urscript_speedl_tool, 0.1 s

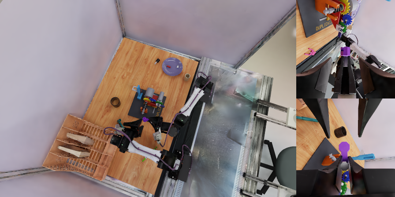R 11 1146 210, -96 21 17, -9 -84 53, 14. L -50 1138 186, 28 50 82, -10 -84 54, 59. Camera 1349, 0 95 30, 100 0 0

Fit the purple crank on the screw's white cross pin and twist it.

speedl(in_tool([0.001, 0.003, -0.002, 0.00, 0.00, 0.00]), a=5) # right
rq_move(255) # right
speedl(in_tool([0.000, 0.000, 0.000, 0.00, 0.00, 0.00]), a=5) # left
rq_move(78) # left
